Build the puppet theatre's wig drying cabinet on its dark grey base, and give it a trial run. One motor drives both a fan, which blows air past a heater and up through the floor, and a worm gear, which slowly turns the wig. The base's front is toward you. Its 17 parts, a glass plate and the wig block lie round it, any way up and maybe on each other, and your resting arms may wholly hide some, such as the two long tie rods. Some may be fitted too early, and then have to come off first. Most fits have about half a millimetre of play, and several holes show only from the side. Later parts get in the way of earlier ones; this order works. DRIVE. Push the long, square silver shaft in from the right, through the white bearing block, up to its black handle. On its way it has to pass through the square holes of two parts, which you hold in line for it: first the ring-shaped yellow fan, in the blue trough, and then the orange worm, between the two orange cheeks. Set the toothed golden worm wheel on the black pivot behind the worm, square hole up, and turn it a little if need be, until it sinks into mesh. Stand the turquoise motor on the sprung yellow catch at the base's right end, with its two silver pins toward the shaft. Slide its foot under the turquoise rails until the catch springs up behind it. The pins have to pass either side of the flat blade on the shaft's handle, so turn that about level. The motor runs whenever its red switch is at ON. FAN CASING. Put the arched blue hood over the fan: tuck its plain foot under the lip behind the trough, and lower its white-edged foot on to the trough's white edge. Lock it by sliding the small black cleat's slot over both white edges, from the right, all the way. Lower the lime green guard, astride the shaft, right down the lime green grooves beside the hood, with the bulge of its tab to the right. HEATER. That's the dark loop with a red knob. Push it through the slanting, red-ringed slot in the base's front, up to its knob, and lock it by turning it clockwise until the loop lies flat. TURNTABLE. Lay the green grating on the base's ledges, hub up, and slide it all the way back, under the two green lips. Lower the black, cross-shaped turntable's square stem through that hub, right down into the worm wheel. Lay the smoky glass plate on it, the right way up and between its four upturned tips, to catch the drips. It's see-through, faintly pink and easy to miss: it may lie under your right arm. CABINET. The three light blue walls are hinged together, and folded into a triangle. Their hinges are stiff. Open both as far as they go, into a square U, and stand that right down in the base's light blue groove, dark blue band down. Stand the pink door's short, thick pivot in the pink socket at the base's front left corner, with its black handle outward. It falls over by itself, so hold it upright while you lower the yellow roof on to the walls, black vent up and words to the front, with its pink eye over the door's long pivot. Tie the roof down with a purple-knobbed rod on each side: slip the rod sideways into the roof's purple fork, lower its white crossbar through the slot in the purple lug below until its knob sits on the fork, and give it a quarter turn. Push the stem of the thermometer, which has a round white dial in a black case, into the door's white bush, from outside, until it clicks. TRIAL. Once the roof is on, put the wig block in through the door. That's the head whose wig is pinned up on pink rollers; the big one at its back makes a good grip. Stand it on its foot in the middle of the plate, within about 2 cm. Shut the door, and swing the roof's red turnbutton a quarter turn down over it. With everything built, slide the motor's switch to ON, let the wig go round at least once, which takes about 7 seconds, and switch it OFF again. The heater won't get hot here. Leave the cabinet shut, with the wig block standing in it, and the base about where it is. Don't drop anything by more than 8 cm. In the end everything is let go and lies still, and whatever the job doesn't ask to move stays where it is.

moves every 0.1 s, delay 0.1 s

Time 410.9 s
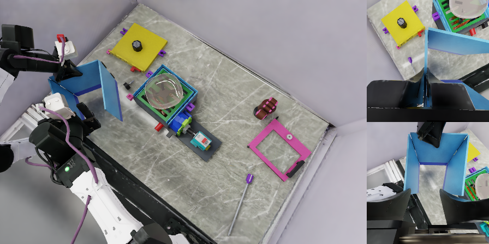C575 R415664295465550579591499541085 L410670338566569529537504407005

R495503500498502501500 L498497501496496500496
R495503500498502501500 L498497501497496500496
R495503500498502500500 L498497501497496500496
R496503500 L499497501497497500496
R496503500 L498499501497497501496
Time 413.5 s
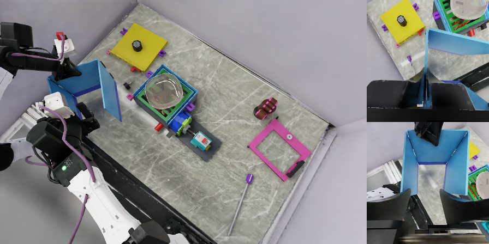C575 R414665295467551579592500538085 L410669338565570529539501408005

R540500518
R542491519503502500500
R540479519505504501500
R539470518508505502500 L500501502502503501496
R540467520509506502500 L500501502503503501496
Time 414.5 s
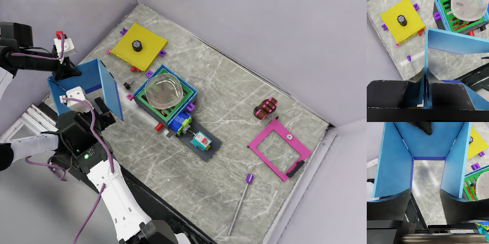C575 R423671299461556573589503545085 L410669338565570529541500409005

R537475517507508500500
R540475518508509500500
R541475519508509500500
R538474518508509499500
R535474516508509499500 L500500498
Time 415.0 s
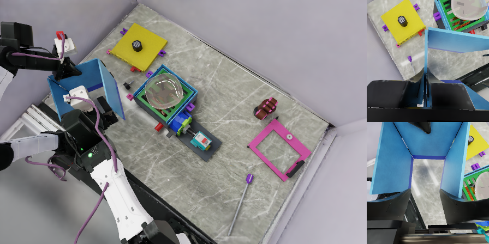C575 R425672300460556572588504546085 L410669339565570529540501408005

R532473515508509499500 L500500498
R531473515508509500500 L500500498
R531473515508509500500 L500500498
R532473515508509500500 L500500498
R529475513507509500500
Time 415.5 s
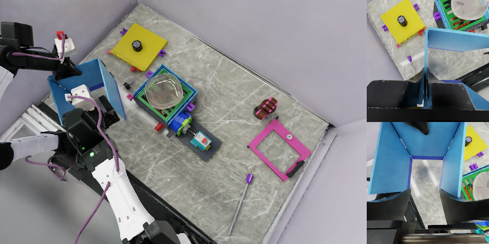C575 R426671300460556572589504546085 L410669339565570529540501408005

R521482510506507499500
R510493506503505499500
R503504503501502498500
R502508502499502498500
R502508502
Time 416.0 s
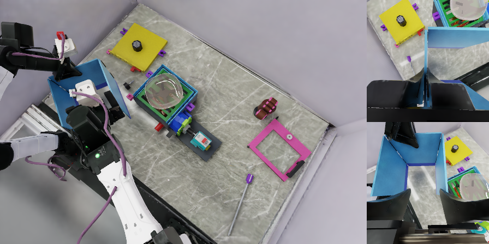C575 R433663303463550579591502541085 L410669338565570528540500408005

R502507501
R502507501
R501507501
R501507501
R501507501
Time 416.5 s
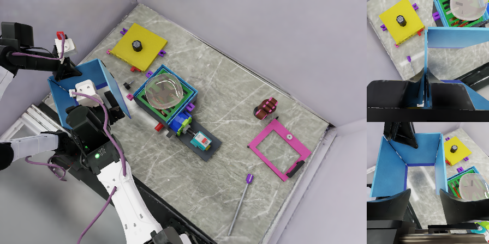C575 R433663303464550579591501540085 L410669338565570528540500408005

R501507501
R501506500
R501506500
R500505500
R500504499
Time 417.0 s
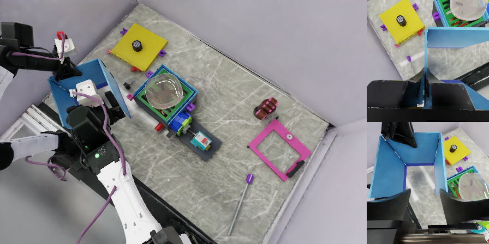C575 R434664304465550579592501539085 L410669338565570528540500408005

R500504499
R500502499
R500502499
R499502499
R494495497499499500460
R488489495499499500460
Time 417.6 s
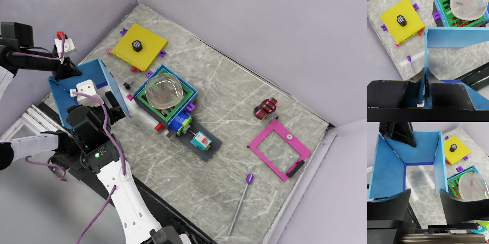C575 R434664304466551579592500539080 L410669338565570528540500408005

R484478498500499500462
R477462500502498503488 L501499502
R480452509503497504493 L501498502
R483451513502496505500 L501499502
R490464520502495504500 L501499502
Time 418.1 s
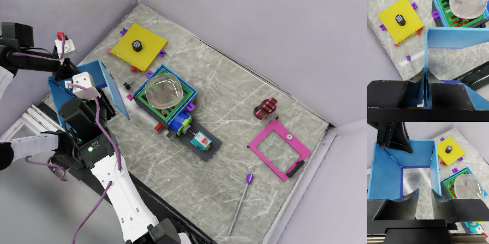C575 R433658308471552581594498535036 L410670338565571527539500408005

R497478524501495503500 L501499502
R499491515500494503500 L500499502
R498495515500494503500 L500499502
R493492511502492504500 L500499502
R490486513504492505500
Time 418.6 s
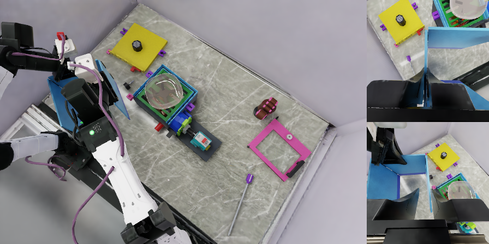C575 R438655319473551582594497533036 L410669338565571528539500408005

R488483511505492506500
R486481509505492506500
R487479508505493507500
R487478508506493507500
R486479506506493507500
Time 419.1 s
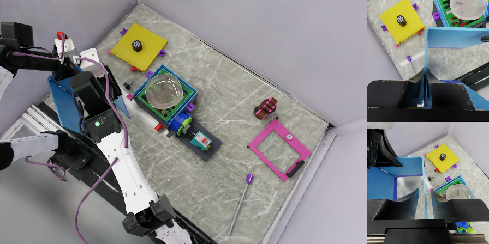C575 R439657324472551581594497534036 L410669338565570528539500408005

R485480505506493506500
R484479507506493507500
R484477507507493507500
R483475505507493507500
R483475502506493507500
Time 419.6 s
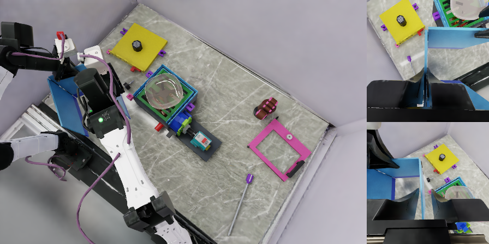C575 R441659326472551581594497534036 L410669338565570528539500408005

R482474500506493507500
R482474499506493507500
R482476498506493506500
R482476498506493506500
R484477499505494506500
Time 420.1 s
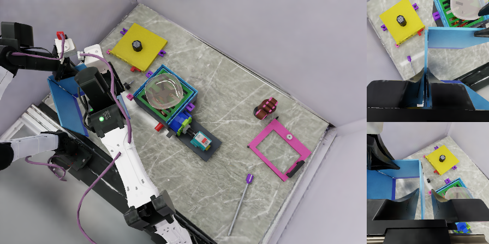C575 R440658327471550581594498535036 L410669338565570528540500408005

R489480499505495505500
R493487499503497503500
R497497499
R500500498
R501500498
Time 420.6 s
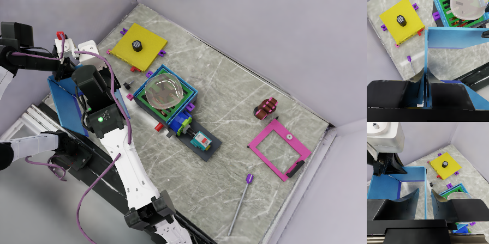C575 R437652328464545582592501540036 L410669338565570528540500408005

R501501498
R501501498
R501501498
R501501498
R501501498
R501501498
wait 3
R501498499
R501497499
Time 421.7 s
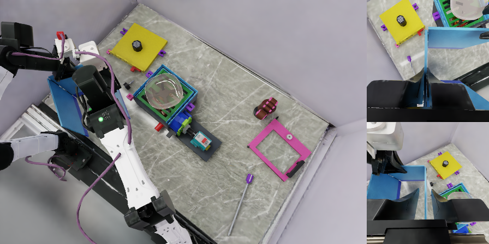C575 R437653328464545582592501540036 L410669338565570528540500408005

R501497499
R501497499
R498503504501500500490
R495510509501500500490
R495509508501500501492
R493514512
R492519515
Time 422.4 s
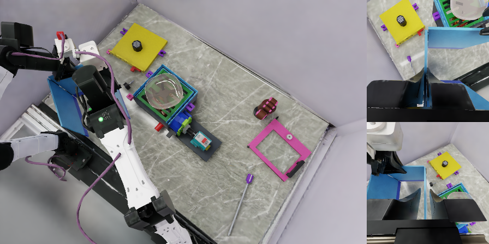C575 R437653328465545582592500539026 L410669338565570528539500408005

R491523516
R492525515
R492527516
R492525515
R491522516
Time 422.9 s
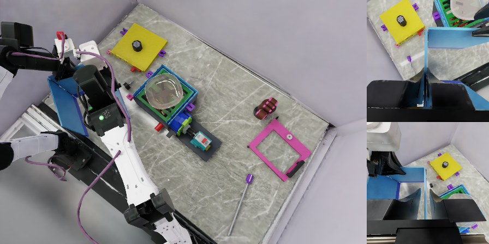C575 R436655330465544582592500539026 L410669338565570528540500408005

R491520516
R491519516
R492516514502500501500
R493513513
R494512512
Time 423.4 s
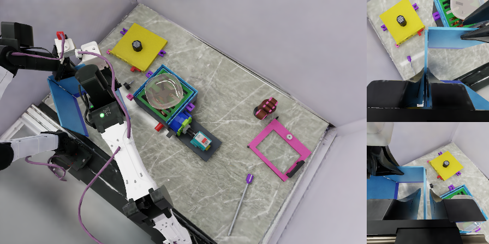C575 R435658332465545582592500539026 L410669338565570528539500408005

R494515510
R495517509
R495518509
R496518507
R497514505
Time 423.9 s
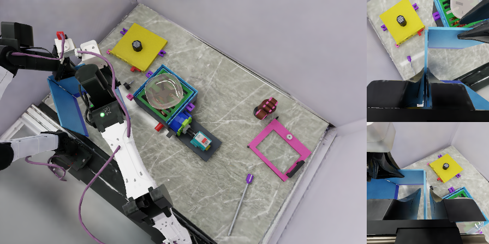C575 R434659334464543583592501539026 L410669338565570528539500408005

R498506502
R499497500
R499493500
R499494499
R500495499
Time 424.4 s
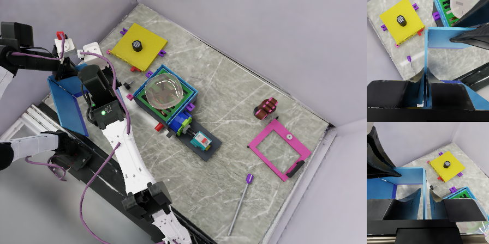C575 R434663335465544583592500539026 L410669338565570528539500408005

R500495499
R500495499
R500495499
R500495499
R500495499
R500496499
R500495499
R500496500
R501496500
R501496500
R501498499
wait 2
R501499499500500500474
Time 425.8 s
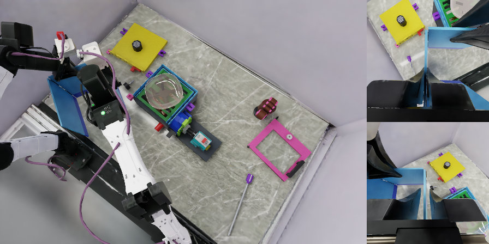C575 R434663335465544583592500539026 L410669338565570528539500408005

R501499499500500500474
R500498499500500500485
hold
hold
R501499499500500500496
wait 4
L500500500500500500526
L500500500500500500526
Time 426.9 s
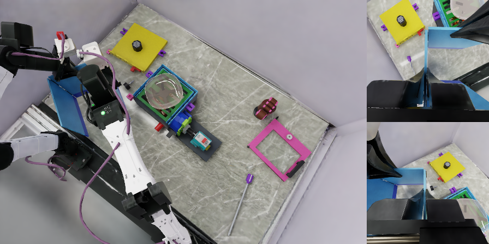C575 R434663335465544583592500539005 L410669338565570528539500408006

L500500500500500500523
hold
R500497500 L498491499
R500496500 L496481498
R500496501 L495472497
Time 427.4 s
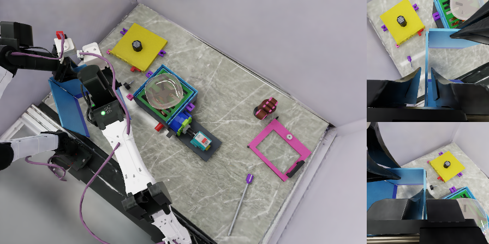C575 R434663335465544582592500539005 L410668338565570529539501408030

R500497501 L494471495
L491474495498501499500
L488476495498503498500
L483479501502506494500
L480482506506510491500
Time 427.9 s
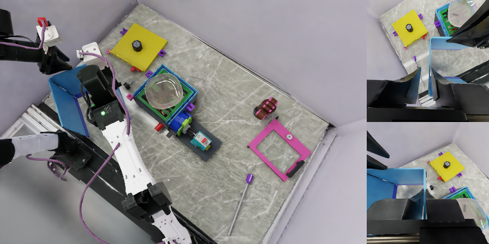C575 R434663334465544582592500539005 L407653339566568533540506408030

R505488496 L480487508509512489500
R510478492 L484488509510514488500
R516466487 L491489506510514489500
R520455483 L495489504509512490500
R523451483501502502495 L500493499506509492500
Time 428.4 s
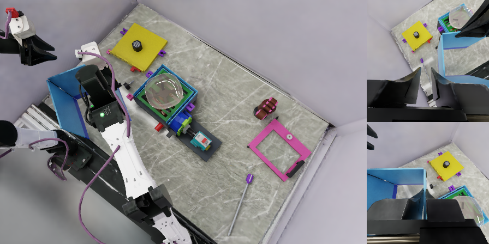C575 R435660333465545582592500540005 L398648345574558534533511406030

R526452486501503502495 L503496497503506494500
R524463491501504501496 L505499496501504495500
R527470493500507501496 L504501497499503496500
R530475495500511501496 L503502498498502497500
R534475496500515502495 L502502498498501497500
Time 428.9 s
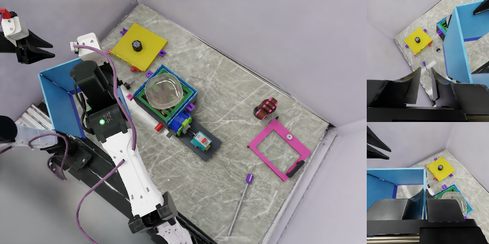C575 R443641327467541585593500536005 L398646346579552532527517405030

R540470498501518502495 L505510496497502496500
R545465499502521503495 L508518494497503496500
R543466499503520503495 L510523493497503496500
R546477500502522503495 L513531491497505495500
R548493501498524502495 L516532492500506495500
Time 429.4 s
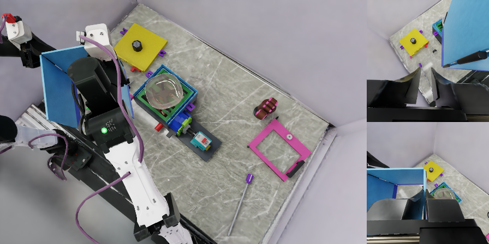C575 R455626325482535592598502518005 L400650343583549527525510404030

R541502501496521501495 L514526493501505496500
R545500501498522501495 L517527492502506496500
R547507504498524501495 L519528492503507495500
R538521507494520500495 L516524493503506496500
R543520505495522500496 L517527493503507495500
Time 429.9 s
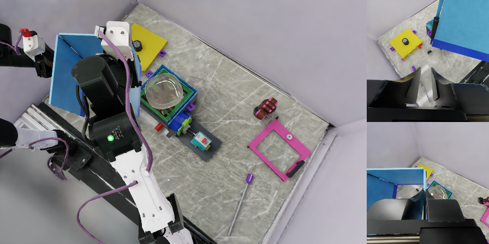C575 R469621323503534594600504495005 L405662339587545520520504402030

R546515502496524501496 L518528493503507495500
R537516504497520500496 L516525493502506496500
R542519502496522500496 L517527491502506496500
R545521502495524500495 L517528492503506495500
R538522502495520500496 L516526492502505495500
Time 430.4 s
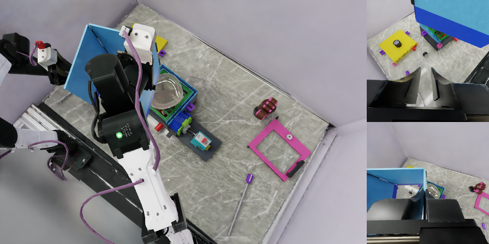C575 R483622322524536590596505473005 L410672337591540514514503401030

R542527501494522500495 L517528491502506495500
R540537504492521499496 L516526494502506495500
R537541504491520499496 L516527493501506495500
R534541504491518498495 L514526494500505496500
R530538504492517498495 L512523494501505496500
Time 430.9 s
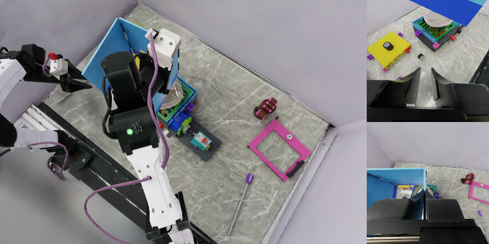C575 R495624320540538583589506455005 L415681333593535508508502400030

R525536504492515498496 L511520494501504497500
R522531503493513498496 L510517494501504497500
R519530505493511498496 L508514495500503498500
R517530506493510498496 L506510496
R516530507494509498495 L505508496
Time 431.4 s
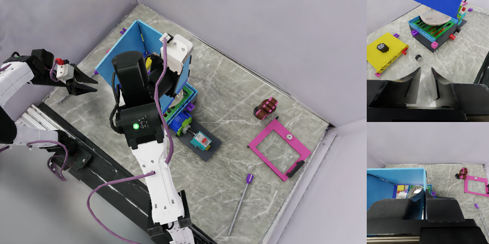C575 R502628319551542576582505443005 L418687333595532504504502400030

R516530506493509498495 L504507495
R516530506493509498496 L504506494
R516526505494509498496 L504506493
R514525506495507497495 L504506493
R511526506494506497495 L503505494
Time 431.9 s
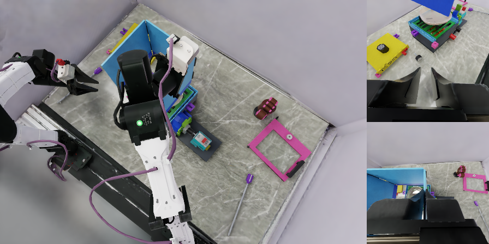C575 R506630319554543572578505438005 L418688332595531504503503400030

R509526506494505497496 L502502497
R508517505496504498496 L500501500
R508515505497504498495 L500500500
R508514505497504498496
R507513505497504498496
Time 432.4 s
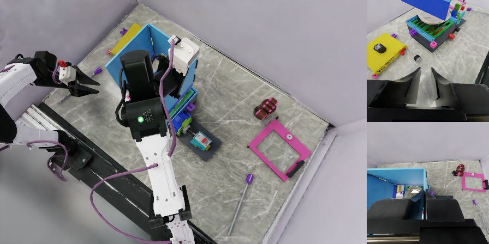C575 R506633319556545570578502437005 L419689331595531503502502400030

R505513505497503498496
R502513504497502499495
R500510500497501499496
R500503498
R500498498
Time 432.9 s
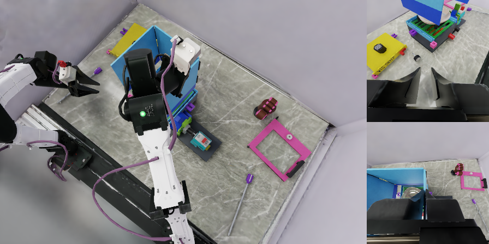C575 R508637321559545567575499434005 L419689331595531503502502400030

R499498499
R499496499
R499495499
R500495499
R500495499
R500495499
R500495499
R500495499
R500496499
R500496499
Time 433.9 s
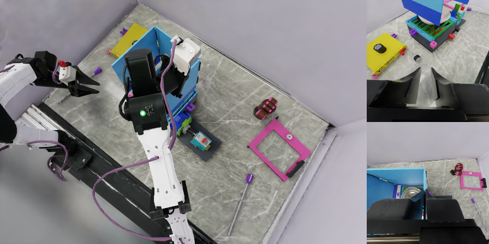C575 R508638321559546566575499434005 L419689331595531503502502400030

hold
hold
hold
hold
hold
hold
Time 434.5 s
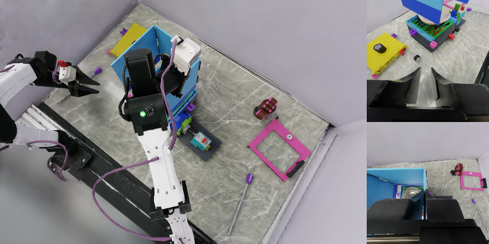C575 R508637321559545567575499434005 L419689331595531503502502400030

R500504499
R500508500501499499496
R500513500
R500510504506499500496
R498507508508499500496
R498512509507499500495
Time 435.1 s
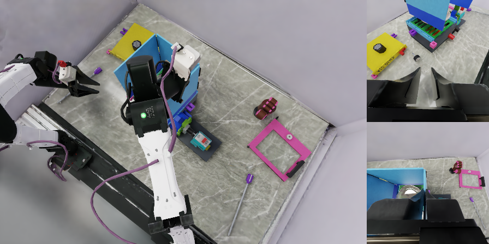C575 R509642318559547565575497434005 L419689331595531503502502400030

R498509509505499500495
R498510507504499499495
R497508505504499499495
R497509502504499499496
R499504502504500499495
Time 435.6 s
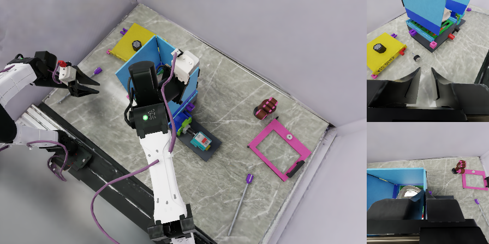C575 R508647319559545567575499434005 L419689331595531503502502400030

R500502502504500498495
R499502501505500498496
R498506500504500498495
R497506499503500498496
R496502502503500499496
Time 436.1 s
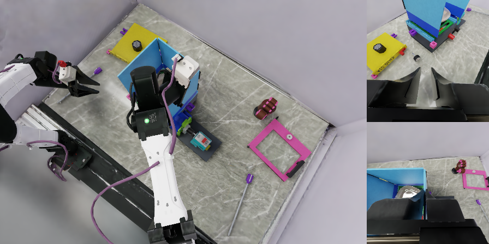C575 R509650319560543567575499434005 L419689331595531503502502400030

R496500502
R495499501
R495500501
R495500501
R496501501
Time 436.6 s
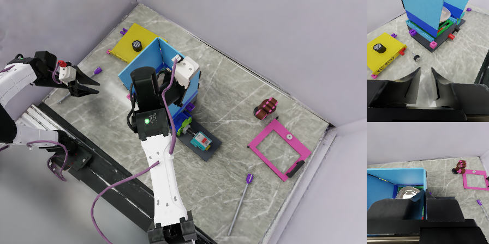C575 R509650319561541568574500433005 L419689331595531503502502400030

R497501500
hold
hold
hold
hold
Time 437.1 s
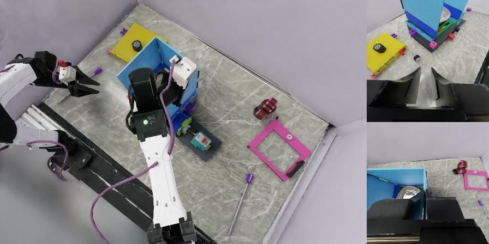C575 R508650319560540569575500434005 L419689331595531503502502400030

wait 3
R500502500
R499503501
R499504501
R499505502
R499507502
R500508502
R500508502
R500507502
